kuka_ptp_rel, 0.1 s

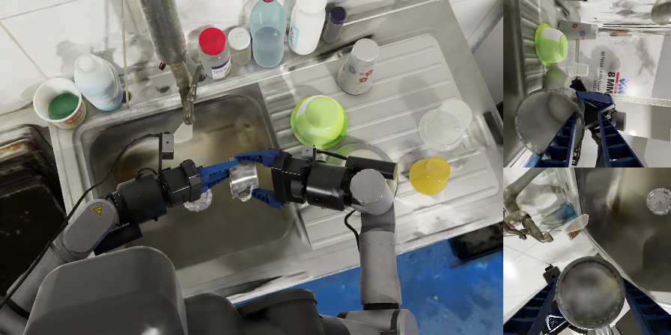R joints 5 -35 -18 -92 -104 73 -55, 342 -233 305, 49 80 -36, -61 2 -79, 80. L joints -34 15 -45 -85 -81 -29 -111, 346 -211 351, 18 -97 -17, 10 -15 98, 27. Camera 32 -171 1433, 27 -7 -96, -25 -97 0

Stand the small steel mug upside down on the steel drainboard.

R: GRIP(39.2)
L: PTP_REL {A1 1.02, A2 1.82, A3 0.37, A4 -2.21, A5 0.31, A6 -0.47, A7 -0.23}
L: GRIP(27.7)
